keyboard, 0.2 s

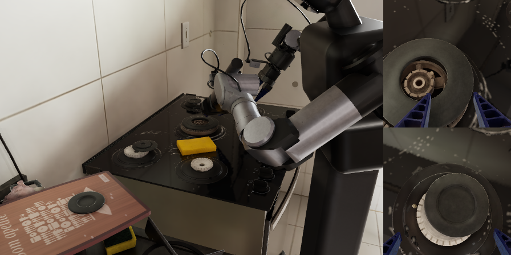R 260 469 1394, -59 81 0, 0 -1 100, 93. L 76 460 1167, -18 59 79, 98 0 22, 46. Camera 521, 0 40 92, 100 1 0

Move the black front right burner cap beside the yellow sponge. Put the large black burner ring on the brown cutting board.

L> f7 e1 x1
